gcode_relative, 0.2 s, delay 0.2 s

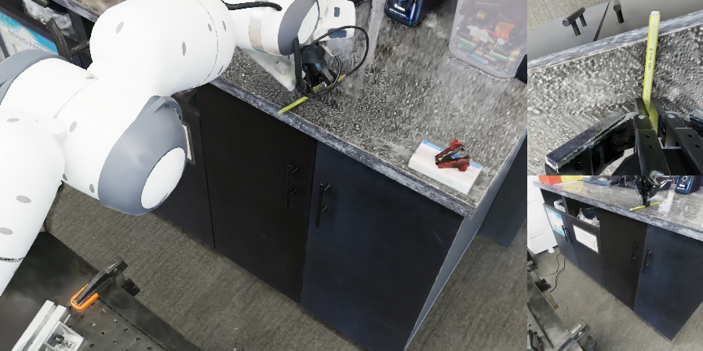R 828 94 15, 20 -4 -98, 21 98 0, 6. Camera 109 -378 822, 48 40 -78, 64 -77 0

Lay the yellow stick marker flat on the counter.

G91 G1 X0.2 Y-0.4 Z14.0 A0.0 B0.0 C0.0 S0.1
